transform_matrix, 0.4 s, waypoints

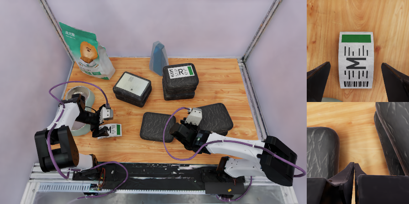R 214 -127 70, 81 -2 -59, -14 -98 -16, 0. L 215 259 74, 8 -69 -71, -99 -13 1, 84. Camera -156 6 947, 51 2 -86, 2 -100 -1
right matrix: 0.574 -0.136 0.808 0.214 -0.208 -0.978 -0.017 -0.127 0.792 -0.158 -0.590 0.070; gripper: 0.000
left matrix: 0.104 -0.991 0.085 0.215 -0.707 -0.133 -0.694 0.259 0.699 0.012 -0.715 0.074; gripper: 0.084

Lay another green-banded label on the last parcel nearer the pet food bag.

left matrix: 0.103 -0.991 0.087 0.215 -0.704 -0.134 -0.698 0.258 0.703 0.011 -0.711 0.042; gripper: 0.085
